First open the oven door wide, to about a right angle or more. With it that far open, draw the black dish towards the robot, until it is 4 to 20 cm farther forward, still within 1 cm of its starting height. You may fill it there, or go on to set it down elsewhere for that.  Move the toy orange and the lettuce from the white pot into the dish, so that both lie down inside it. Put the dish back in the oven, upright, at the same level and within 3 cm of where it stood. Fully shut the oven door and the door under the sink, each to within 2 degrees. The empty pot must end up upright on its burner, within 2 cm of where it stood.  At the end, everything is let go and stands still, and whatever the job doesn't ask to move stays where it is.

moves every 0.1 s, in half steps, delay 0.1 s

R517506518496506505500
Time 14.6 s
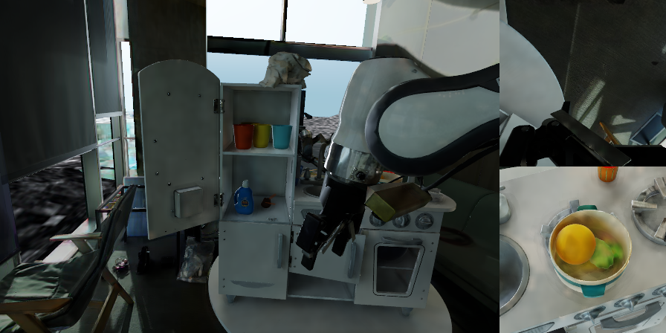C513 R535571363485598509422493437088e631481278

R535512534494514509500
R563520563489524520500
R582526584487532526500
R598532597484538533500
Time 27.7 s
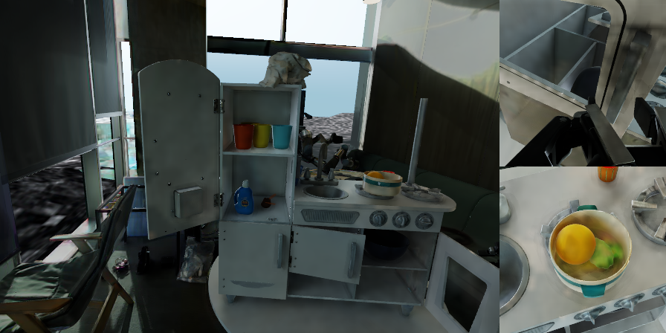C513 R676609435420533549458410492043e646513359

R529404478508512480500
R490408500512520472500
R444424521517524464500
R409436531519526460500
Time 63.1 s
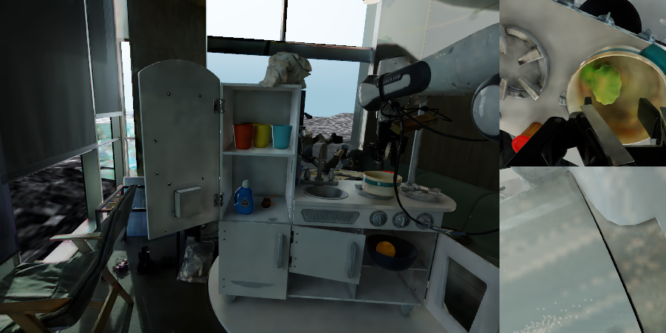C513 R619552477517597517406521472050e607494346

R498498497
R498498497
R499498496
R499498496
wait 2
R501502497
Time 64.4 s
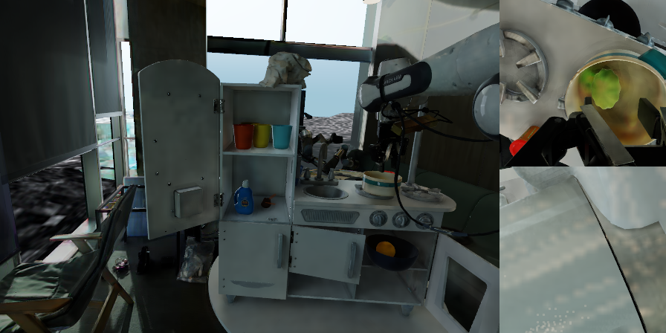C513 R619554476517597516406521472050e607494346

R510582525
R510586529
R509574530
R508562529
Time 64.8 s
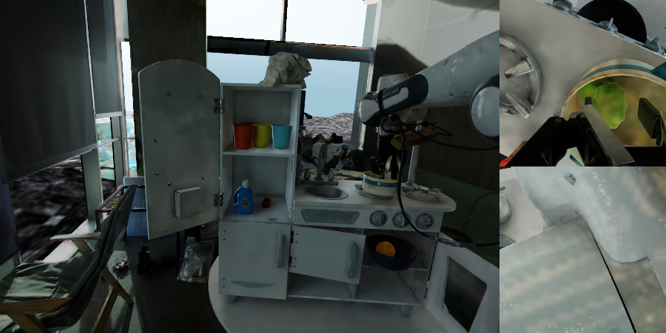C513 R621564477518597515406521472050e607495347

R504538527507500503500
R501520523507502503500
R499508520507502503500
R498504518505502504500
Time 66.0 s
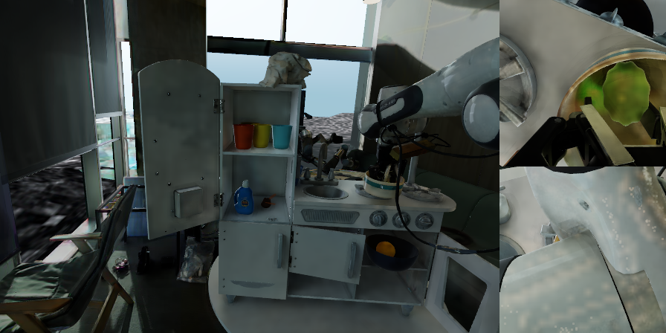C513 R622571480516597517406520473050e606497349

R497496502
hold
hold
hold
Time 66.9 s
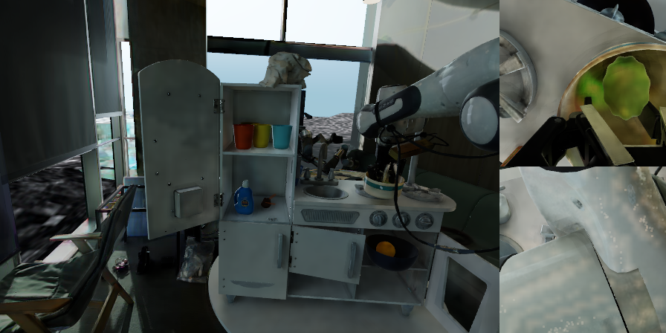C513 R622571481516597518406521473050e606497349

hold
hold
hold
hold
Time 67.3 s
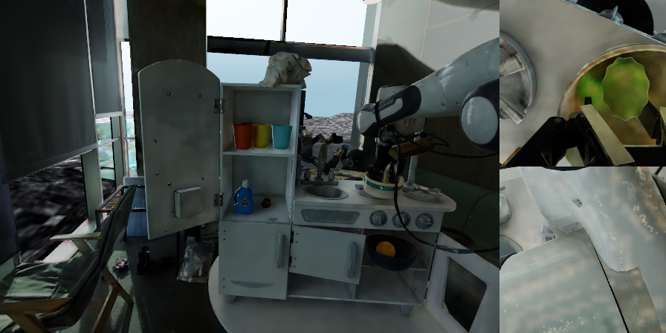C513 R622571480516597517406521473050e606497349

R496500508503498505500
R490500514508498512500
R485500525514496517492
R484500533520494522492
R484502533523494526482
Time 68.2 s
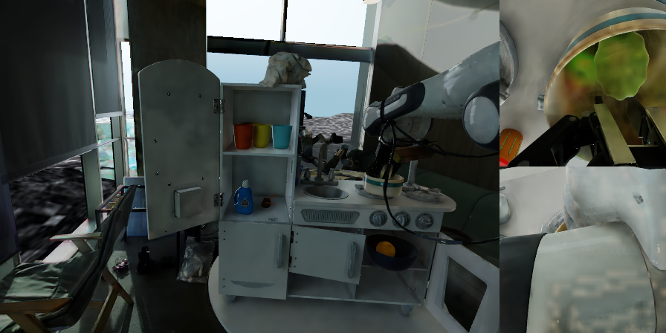C513 R618571488498596530404507471026e608497350

R481496515513496515500
R485494517511496512500
R489496520510498510500
R494496516507498507500
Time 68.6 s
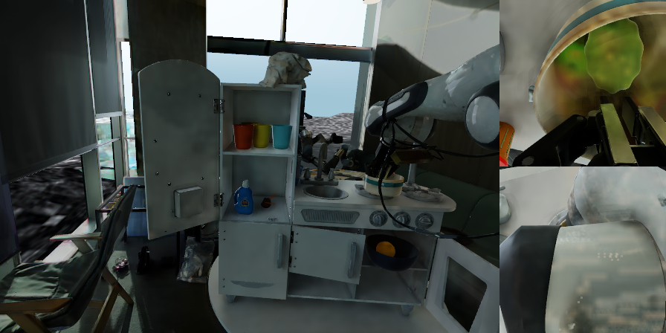C513 R615571491491594534405502470020e609497350

R497496514508498504500
R499498513507500503500
R498498511506500501500
R498498511
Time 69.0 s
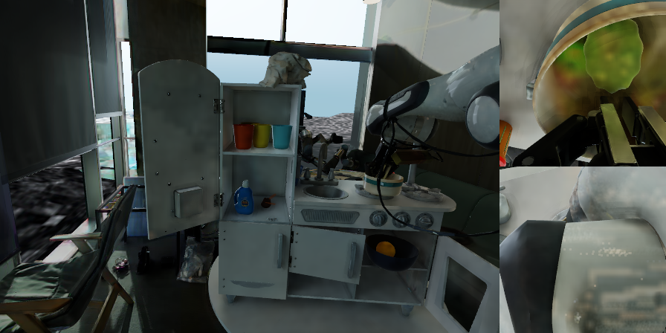C513 R615571492489593535405500470020e609498350

R498498511
R498500508
R501500504
hold
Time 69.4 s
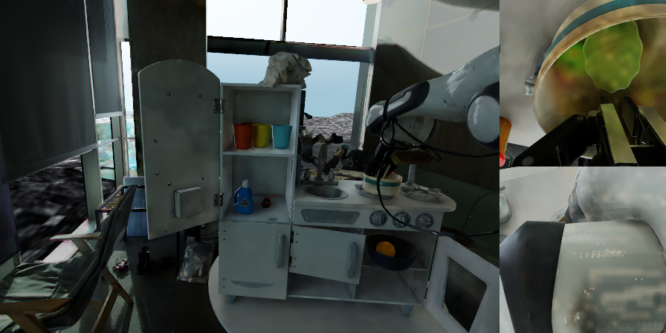C513 R615571493489592536405500470020e610498351

hold
hold
hold
R506496488495502496506
R511490478487504492506
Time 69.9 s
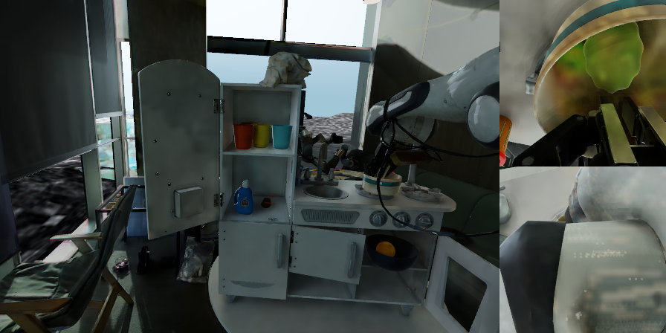C513 R615571493488592537405500470021e610498351

R519486465478506486514
R524480457469512483510
R527476455466516479516
R528478459464518476509
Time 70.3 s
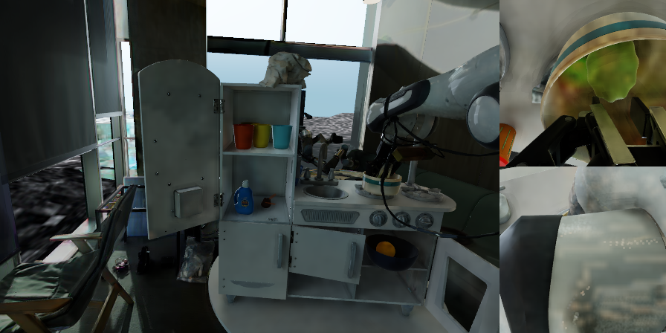C513 R617569489493596528405502470036e610498351

R524492464467518477511
R522504468470516477500
R520516472475514478500
R518520473479514480500
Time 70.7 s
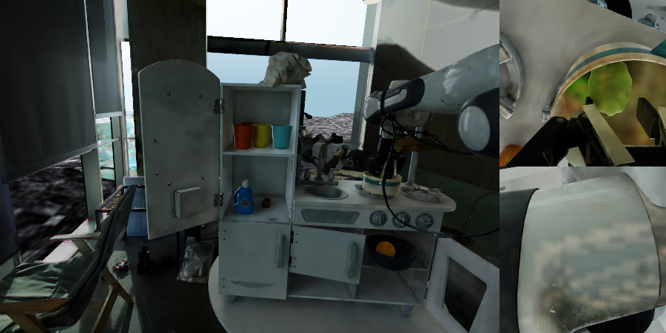C513 R620568483502599514404505473047e609501354

R514512481484512484500
R510502486489510488500
R508500487492510491500
R509500489493510493500
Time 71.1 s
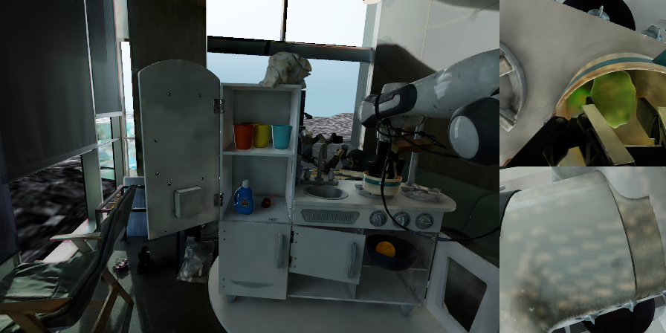C513 R620570481507599508404508475047e607503356

R509500489494508492500
R509500489495508493500
R506500491495506493500
R503498493498504497500
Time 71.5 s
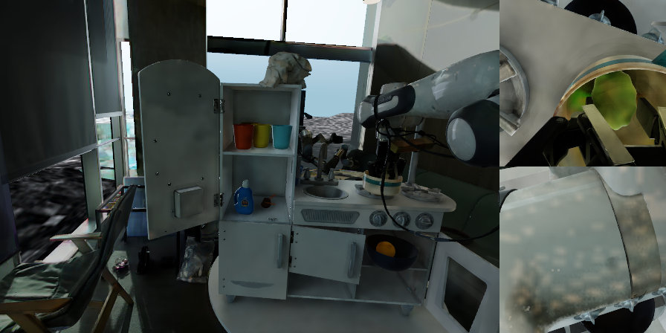C513 R621571481508599506403510477047e607504356

hold
hold
hold
hold
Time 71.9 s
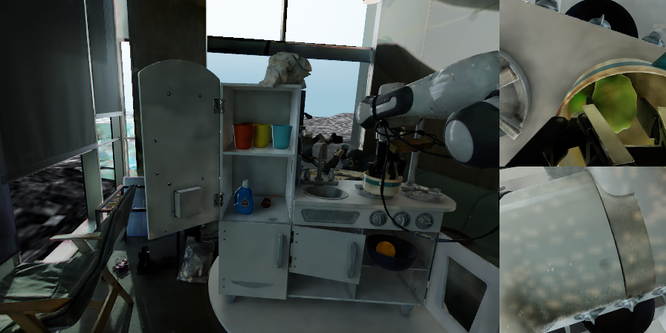C513 R622571480510599505403511478047e606504357

R500498500500500500460
R498498501500500500460
R498498501500500500460
R497500499500500500463
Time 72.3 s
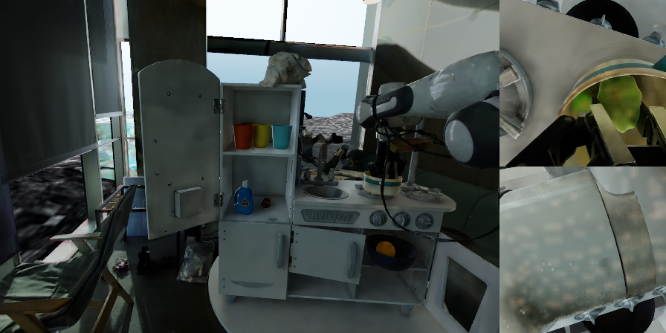C513 R622570480510599505403511478034e606504357

R497502499500500500467
R500502500500500500476
R500502500500500500485
R500500500500500500494
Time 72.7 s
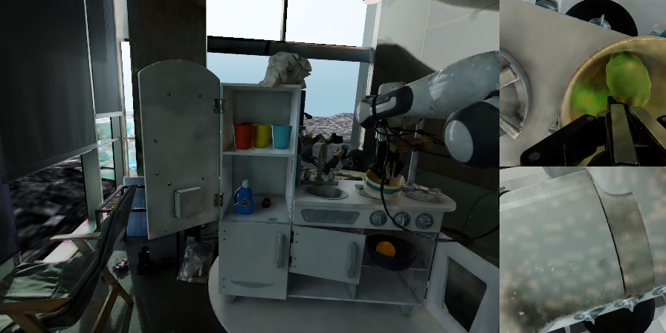C513 R621570480510599505403511478002e606504357

hold
hold
hold
hold
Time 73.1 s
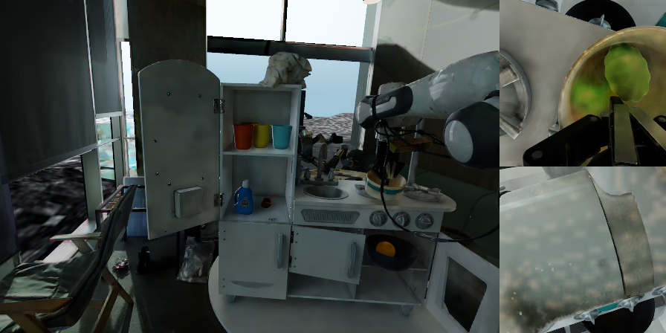C513 R621570480510599505403511478000e606504357

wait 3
R500478500
R500456500
R499424498
R496400498
R494400499
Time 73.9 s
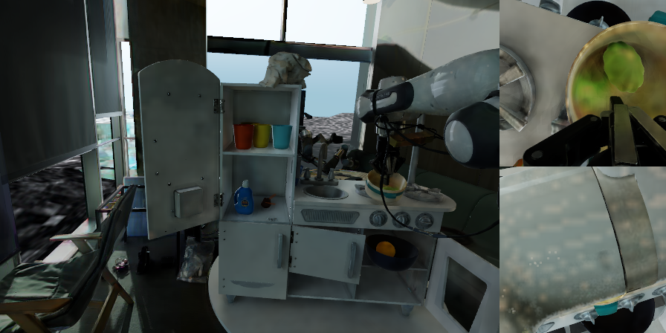C513 R621562479511599505403512478000e607504357

R493408500
R495444503
R500474507
R502498511
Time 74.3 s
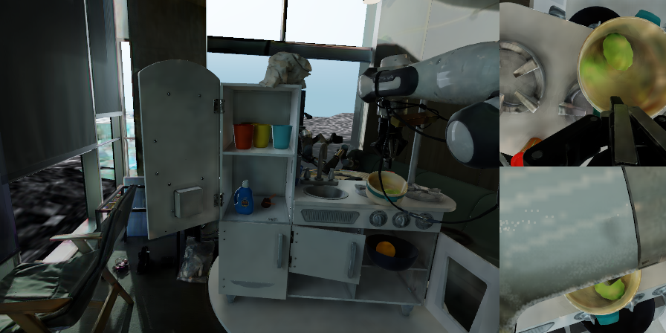C513 R620550478511599505403512478000e607504357

R502508511
R500510510
R498506508
R499502506
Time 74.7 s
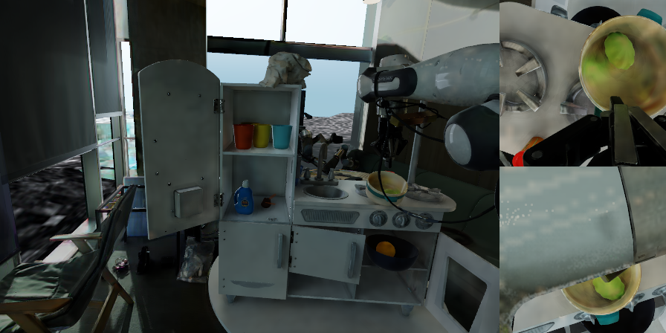C513 R620551479512599505403513478000e608505358

R499498503
hold
hold
hold
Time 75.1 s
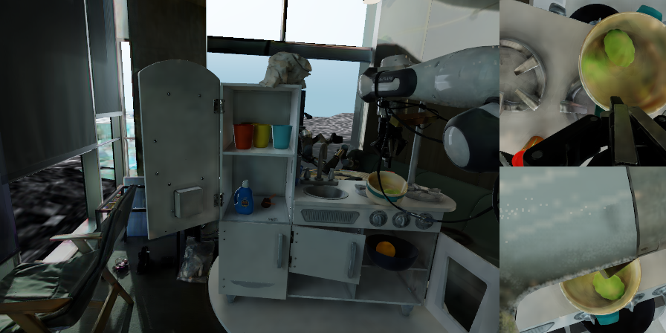C513 R620551479510599505403511479000e608506359

hold
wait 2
R502502496508496502500
R507500493517496503500
R511500485528492505500
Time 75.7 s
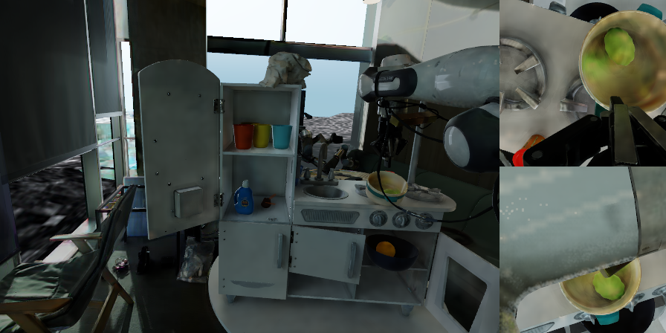C513 R621551480510599507403512479000e608505357

R513498469535490508500
R512500450539486507500
R510504437540484509500
R503512430541482511514
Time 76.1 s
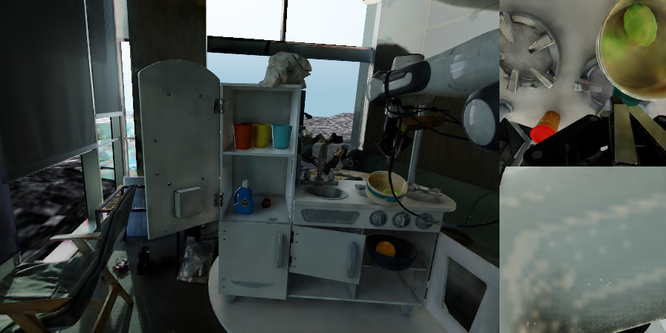C513 R625549484510596526403515480000e608496347

R499518428542480512505
R496522430544480511509
R492524432544480508500
R490522436546480507512
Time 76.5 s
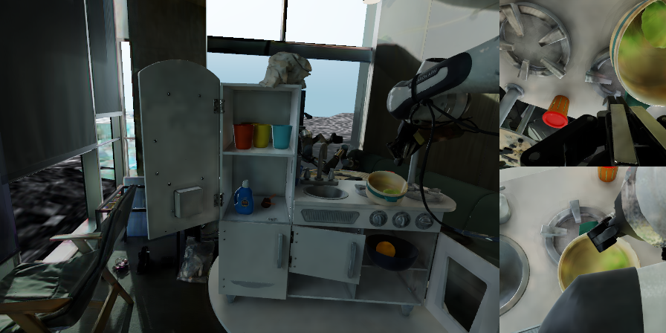C513 R630549480505588547404516479008e614485332

R487520439546478507507
R486518444545478505514
R485516447543480507507
R483512454536482507510
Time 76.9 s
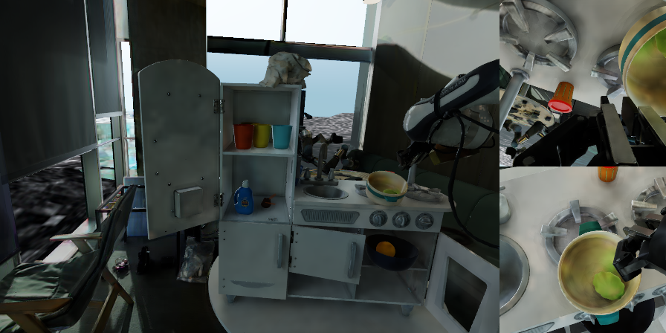C513 R633551477499575566404519477022e620481321

R482510459529486504500
R478504469520488501500
R476502475512490499500
R476500480506492498500
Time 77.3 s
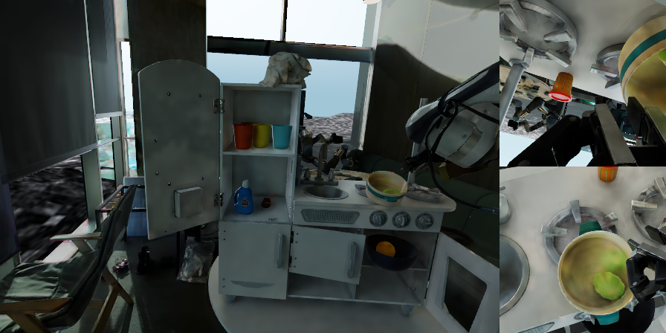C513 R634552474494565575405519476029e622480318

R478498481506494498500
R480498482504494499500
R480500482504494499500
R481500484504494499500
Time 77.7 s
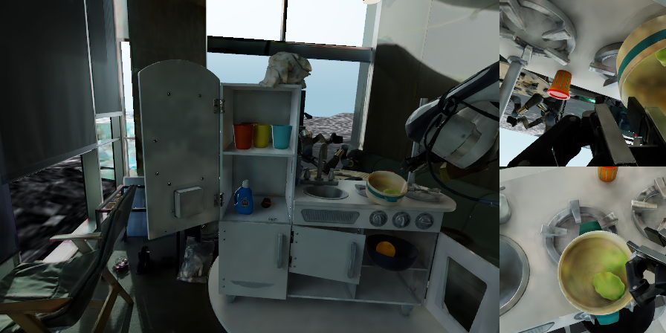C513 R633552473494564576405520475029e623480317

R487500487
R493498493
hold
hold
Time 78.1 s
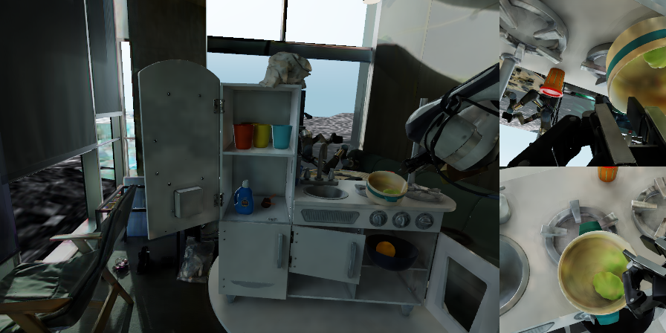C513 R631552471492563577406520473029e625480316

R503500505
R502500503
R501500504
R501500504
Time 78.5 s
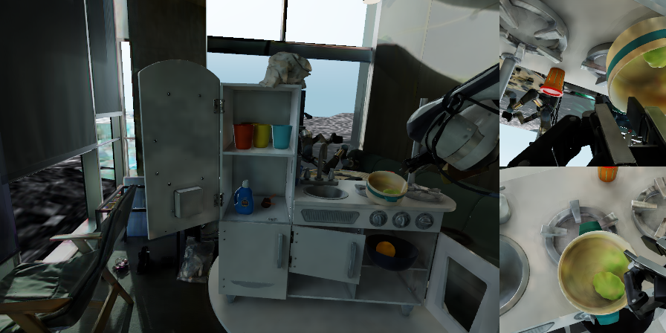C513 R631552471492563577406520473029e625480315

R501500504
R501500504
R501500504
R501500504
R501500504
R501500504
R501500504
R501500504
R501500504
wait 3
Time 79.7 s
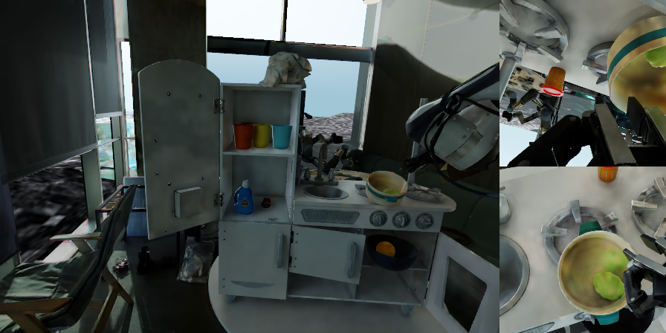C513 R631552471492563577406521473029e624480316

hold
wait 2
R502514506
R503530515
R503542525
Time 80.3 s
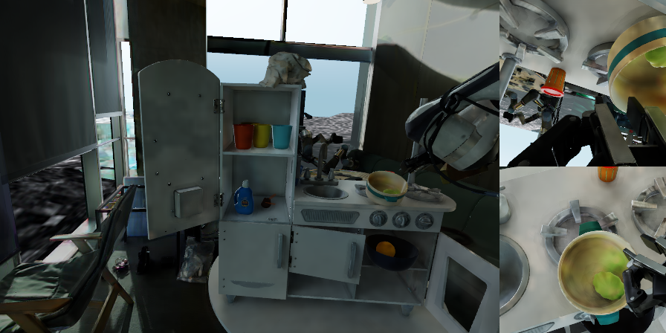C513 R631553471492563578405519475029e623480317

R502548530
R501546536
R501542536501496494500
R502528528
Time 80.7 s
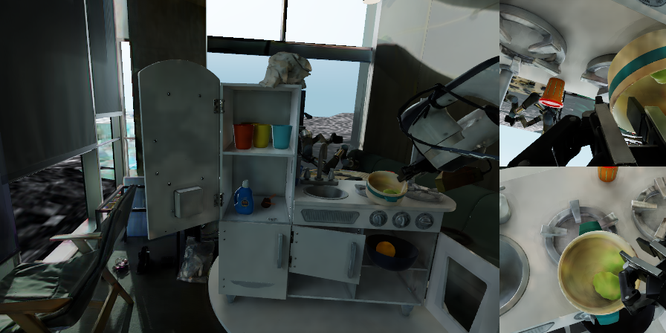C513 R631560474492563577405519475029e617481322

R504516519
R504504512
R502498506
R501498504
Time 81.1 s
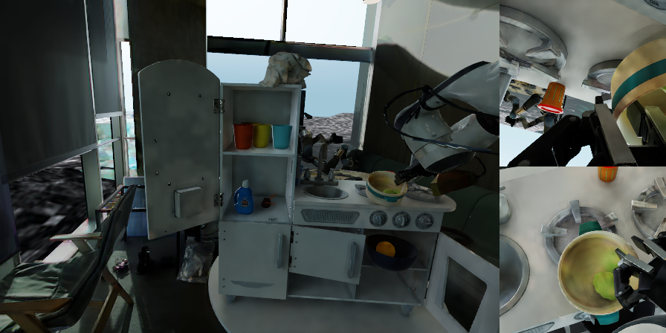C513 R631563477494563578405521476029e613483327

R501498502
hold
hold
hold
